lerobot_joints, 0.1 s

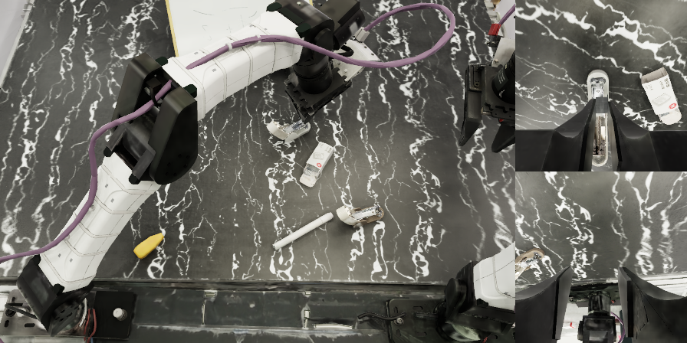R joints -11 95 80 -71 -1 0, 271 -355 132, 7 0 -100, -18 -98 -1, 49. L joints -46 144 136 -63 4 11, 367 -81 59, 18 -27 -94, -85 -53 -1, 12. Camera -108 7 707, 47 0 -88, 2 -100 1
{"right_j1.pos": -10.7, "right_j2.pos": 95.1, "right_j3.pos": 79.9, "right_j4.pos": -71.2, "right_j5.pos": -1.2, "right_j6.pos": -0.1, "right_grip.pos": 55, "left_j1.pos": -46.4, "left_j2.pos": 143.9, "left_j3.pos": 136.2, "left_j4.pos": -63.4, "left_j5.pos": 3.9, "left_j6.pos": 11.2, "left_grip.pos": 13}

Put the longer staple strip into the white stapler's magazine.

{"right_j1.pos": -10.7, "right_j2.pos": 95.1, "right_j3.pos": 79.9, "right_j4.pos": -71.2, "right_j5.pos": -1.2, "right_j6.pos": -0.1, "right_grip.pos": 55, "left_j1.pos": -46.0, "left_j2.pos": 143.3, "left_j3.pos": 133.2, "left_j4.pos": -61.6, "left_j5.pos": 4.0, "left_j6.pos": 12.1, "left_grip.pos": 9}
